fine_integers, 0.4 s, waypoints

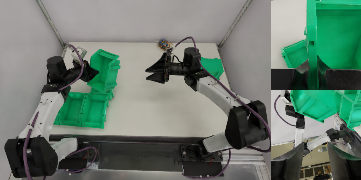R 296 -33 276, 17 98 -15, -8 -13 -99, 51. L 344 224 226, 74 -60 -31, -56 -80 22, 7. Camera -115 16 851, 49 2 -87, 2 -100 -1
29611,-3282,27609,-17067,1971,-812,5114,34401,22381,22646,21406,-4884,14317,701

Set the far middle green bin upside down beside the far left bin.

27737,44,32104,-14964,1327,37,5238,35029,15384,27746,15525,-6460,18197,44
